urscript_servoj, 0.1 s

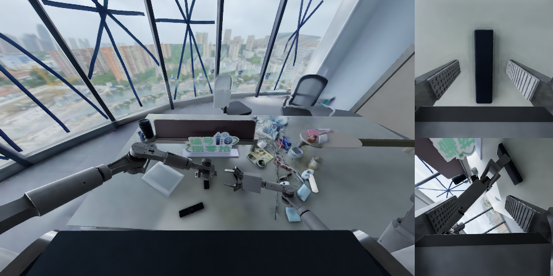R joints -104 93 89 -89 103 59 12, 408 -111 162, 32 92 -21, -49 -2 -87, 77. L joints 15 107 9 -55 -62 61 -101, 485 6 32, 29 2 -96, 5 -100 0, 76. Torso joints 200. Base. Camera 58 -2 811, 73 0 -68, 0 -100 0
servoj([-1.8180, 1.6182, 1.5463, -1.5606, 1.8023, 1.0349, 0.2121]) # right
rq_move(10) # right
servoj([0.2672, 1.8735, 0.1616, -0.9630, -1.0791, 1.0640, -1.7584]) # left
rq_move(14) # left
set_torso([0.200])
set_base([0.000, 0.000, 0.0000])

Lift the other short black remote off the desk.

rq_move(0) # right
servoj([0.2568, 1.8491, 0.1532, -1.0266, -1.0564, 1.0881, -1.7945]) # left
rq_move(1) # left
set_base([0.000, 0.000, 0.0002])
